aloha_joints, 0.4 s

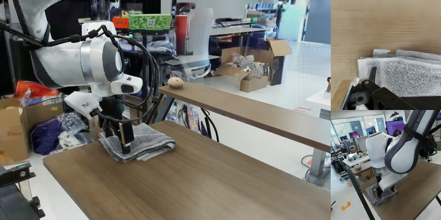R joints 5 59 20 -94 -41 150 50, 617 272 11, 9 0 -100, 0 100 0, 85. Camera 252 -398 395, 59 73 -34, 78 -62 0
[0.080, 1.026, 0.343, -1.635, -0.722, 2.623, 0.878, 0.96]

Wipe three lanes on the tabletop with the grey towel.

[0.084, 1.193, 0.368, -1.355, -0.671, 2.515, 0.756, 0.95]
